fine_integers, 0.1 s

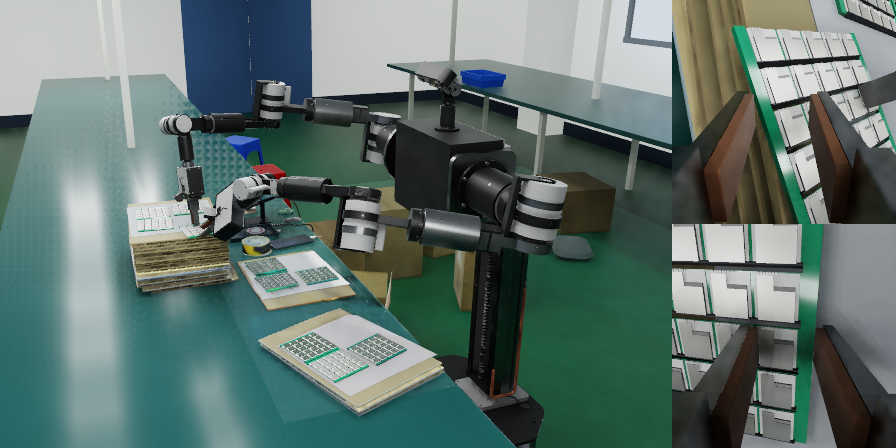R 679 -295 181, -2 22 -97, 10 -97 -22, 22. L 669 -196 185, 51 -61 -60, -24 -77 58, 22. Camera 938 1681 882, -32 -88 -34, -94 34 0
67943,-29514,18060,-29108,-1564,182,2218,66885,-19597,18461,23360,-668,7641,2247

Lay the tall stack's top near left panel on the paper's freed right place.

67941,-29310,18061,-29105,-1562,184,2223,66906,-19572,18461,23358,-660,7629,2250
